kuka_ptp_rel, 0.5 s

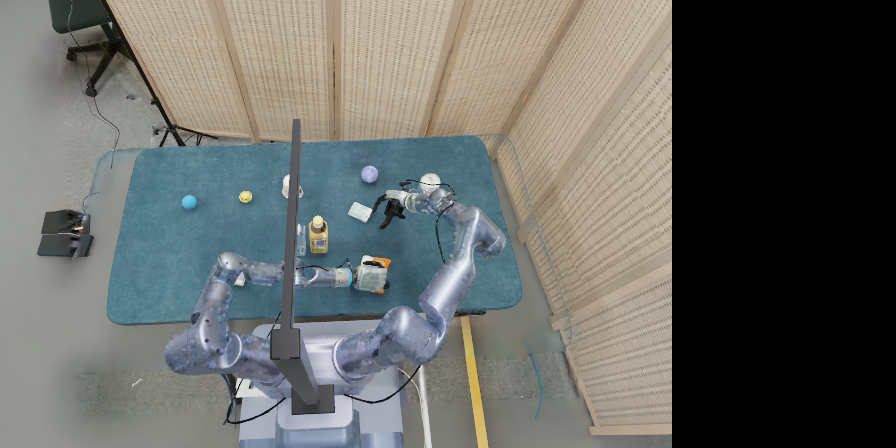R joints 60 -63 10 -68 -1 -17 -20, 451 -212 147, -34 83 -44, 90 15 -42, 81, tips -39 83 125, -48 149 131, -50 72 89, -62 74 75, -78 69 66. L joints -72 -119 -27 -62 121 13 38, 299 -186 20, 48 -13 -87, -27 -96 0, 95, tips -19 67 138, -9 149 152, 16 64 116, 31 67 102, 47 63 92. Camera -169 -46 1322, 46 -2 -89, -3 -100 0

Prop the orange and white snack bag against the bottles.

R: GRIP(87.0)
L: PTP_REL {A1 -2.25, A2 -0.36, A3 3.44, A4 2.45, A5 -4.55, A6 3.63, A7 1.11}
L: GRIP(56.4)
L: SET_index({index_x 0.8, index_y -4.1, index_z 1.1})
